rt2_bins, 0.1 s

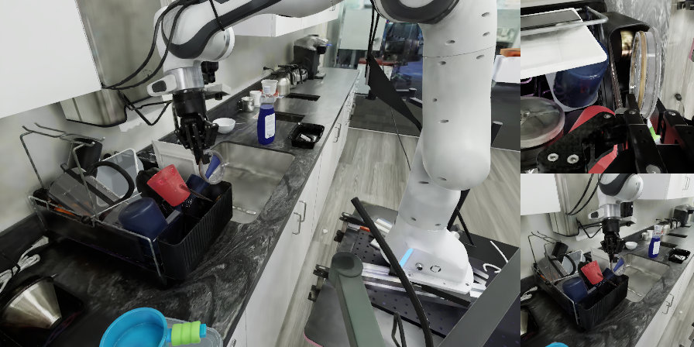R 529 196 397, -29 18 -94, -96 -1 29, 17. Camera 94 670 741, 42 -74 -53, -87 -49 0

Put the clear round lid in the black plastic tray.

0 123 117 129 124 125 122 255
